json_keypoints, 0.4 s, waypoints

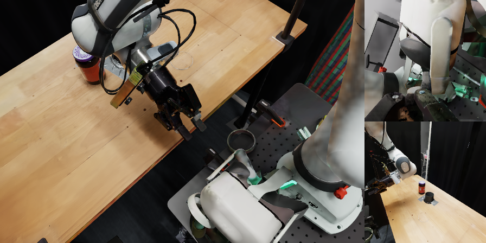R 233 187 187, -94 3 -34, 32 42 -85, 53. Camera 44 380 770, 35 -29 -89, -65 -76 0
{"arm": {"points": [345.5, 183.4, 227.6, 221.1, 171.3, 217.4, 244.5, 202.2, 155.6]}}

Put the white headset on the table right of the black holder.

{"arm": {"points": [337.3, 187.8, 237.5, 212.8, 179.4, 225.1, 237.9, 210.8, 164.7]}}
